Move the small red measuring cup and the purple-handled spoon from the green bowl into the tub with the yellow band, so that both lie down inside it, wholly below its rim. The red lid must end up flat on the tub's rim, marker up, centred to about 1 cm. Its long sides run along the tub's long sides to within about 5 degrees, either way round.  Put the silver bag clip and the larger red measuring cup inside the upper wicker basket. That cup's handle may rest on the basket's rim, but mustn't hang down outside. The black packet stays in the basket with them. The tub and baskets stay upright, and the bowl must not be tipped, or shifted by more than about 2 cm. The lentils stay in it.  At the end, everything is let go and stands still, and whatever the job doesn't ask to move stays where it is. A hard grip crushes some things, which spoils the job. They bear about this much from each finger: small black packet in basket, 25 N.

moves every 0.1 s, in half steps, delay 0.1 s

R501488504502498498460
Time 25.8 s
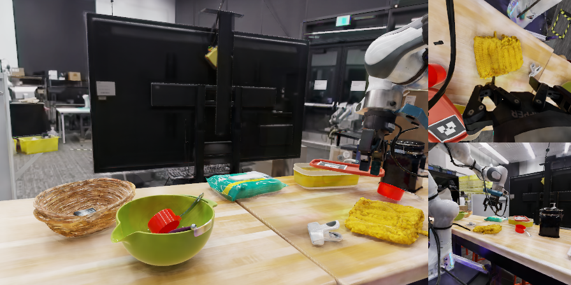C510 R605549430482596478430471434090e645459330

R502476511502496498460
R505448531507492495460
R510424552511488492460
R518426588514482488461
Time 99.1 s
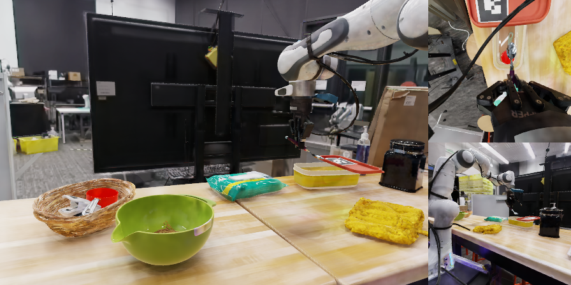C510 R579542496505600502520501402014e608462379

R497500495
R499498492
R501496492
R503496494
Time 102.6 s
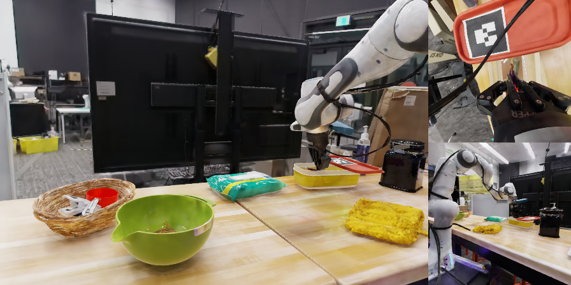C510 R603569502524595519510517402014e609462381

R507506521509502491490
R507502521509500493490
R505502521509500493514
R505502521509500493509
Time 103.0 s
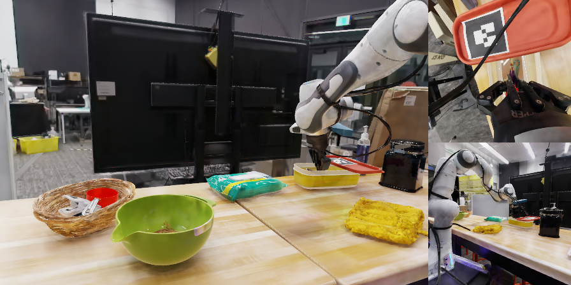C510 R604569503526595520509518402014e609462381

R501504516507500495509
R500506512
R501504506
R501502504
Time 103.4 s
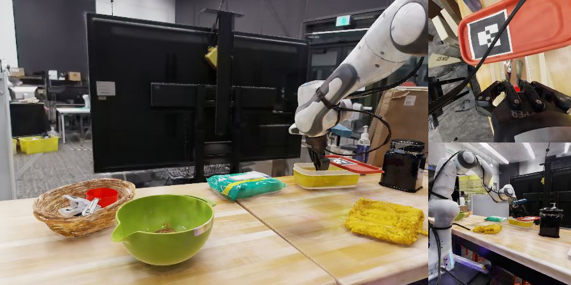C510 R604570505528593523510521403023e608463382

hold
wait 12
R500484498
R500470498
R500434498
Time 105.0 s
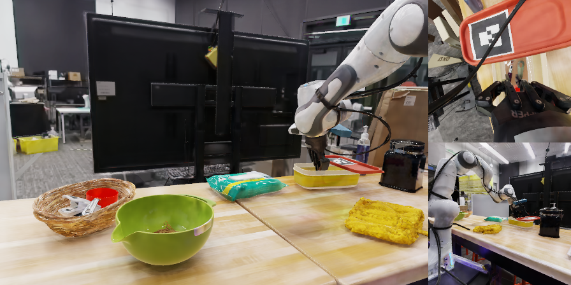C510 R604569506528593524510522403023e608463382

R501402492
R506394487496508501500
R507398483493514503500
R513424482491536509500
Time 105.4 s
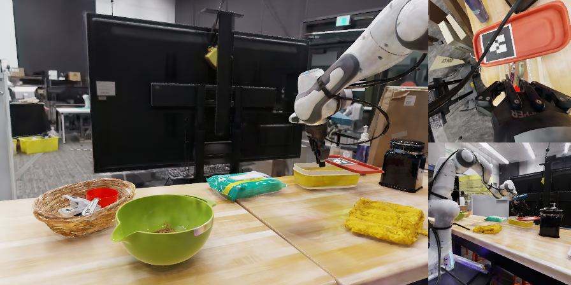C510 R604557507528593524507523403023e609462380

R517448482487558516500
R521462485486582524500
R526468492487598528500
R528470500489606531500
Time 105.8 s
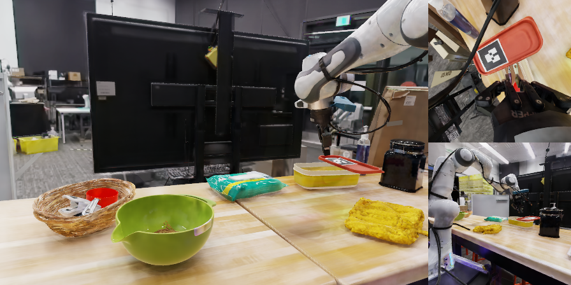C510 R608546504525596510471518406023e610462380

R527470506493610531500
R525470508497610532500
R523468508499608532500
R517470505502594529500
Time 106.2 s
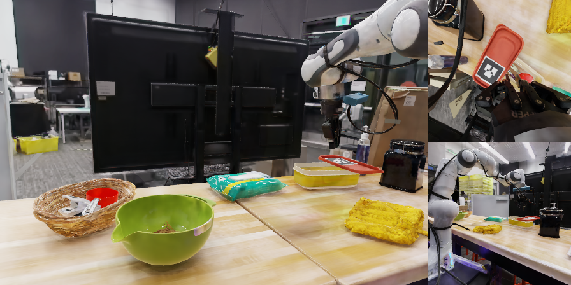C510 R614541504512599500423510437023e611463384

R514474502502582525500
R504482499501560518500
R497488495500542514500
R491494492498524512500
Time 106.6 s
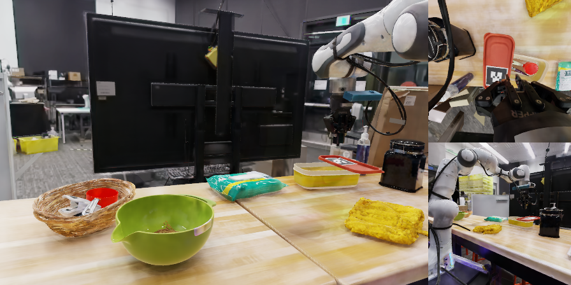C510 R618538506505600501406504465023e612464385

R487496492498514510500
R487496490496506510500
R489496490497504508500
R489496490497502508500
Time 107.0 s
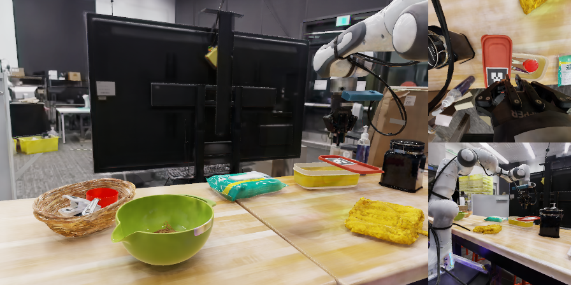C510 R618538506503600501404503472023e613464385

R489496490497502508500
R491496491497502506500
R495496493
R499496496
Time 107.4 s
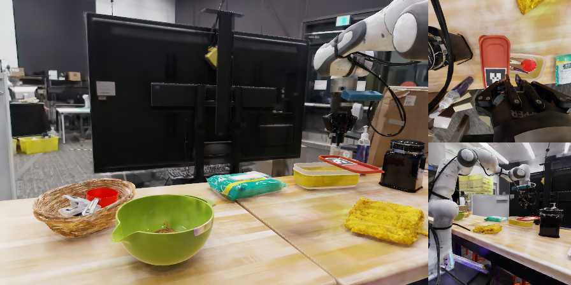C510 R617538505501600500404501473023e613463385

hold
hold
hold
hold
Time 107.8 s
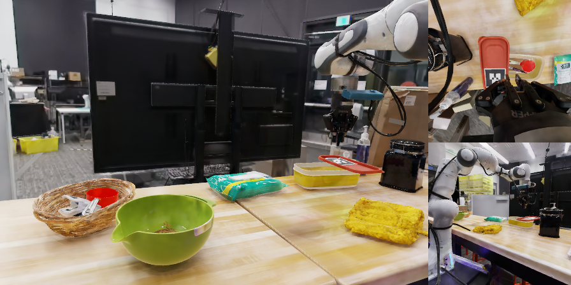C510 R617537504500600499404500473023e613463384

R500518500
R500534500
R500566502
R499596504
R499606508
R498604510
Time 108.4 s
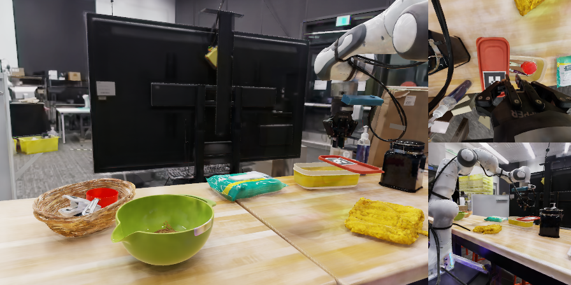C510 R617544503500600498403499474023e613464385

R496584510
R496564510506496501500
R498546510506494501500
R499536508506494501500
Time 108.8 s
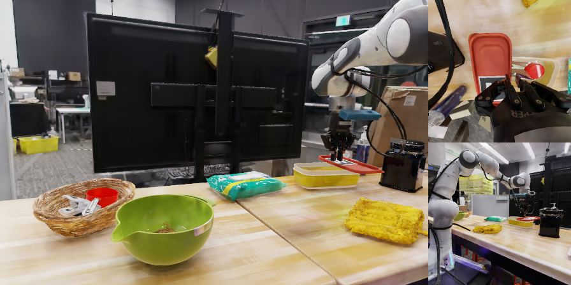C510 R616555503500600497403499475023e611465387

R501526508506494501500
R500520510506494501500
R500518510506494501500
R500516510506496499500
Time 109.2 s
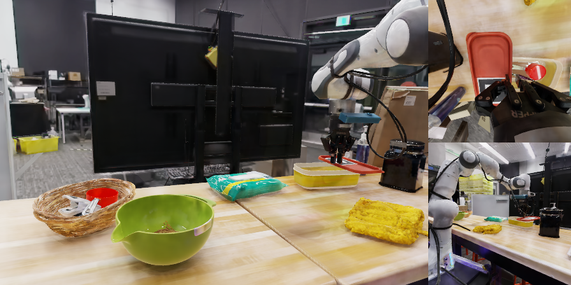C510 R616557503500600497403499475023e611465387

R500516510506496499500
R500516510506496499500
R501514506504496501477
R502510502502496500477
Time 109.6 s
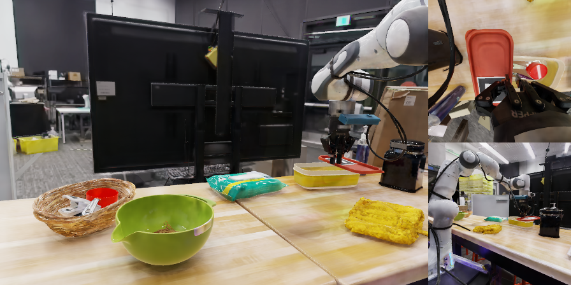C510 R616558504500600499403500474022e611465387

R502504502500498500479
R500500502500498500489
R500500502500500500490
R500500502500500500490
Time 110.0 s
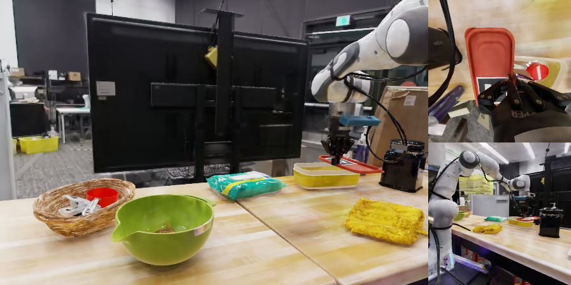C510 R616559505500600500404500473010e611465387

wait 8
R500488500
R500474500
R498466498500490500490
R497460493500482500490
R495464479498460500490
R493470467496442499490
R493476452496420497490
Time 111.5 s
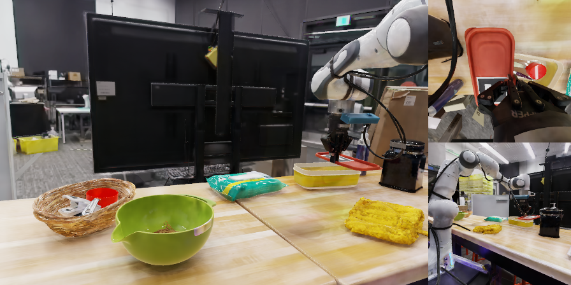C510 R615556506499600501408500461010e611465387

R495480442496406497490
R497484433497398495490
R497484429497394495490
R495484428497392495490
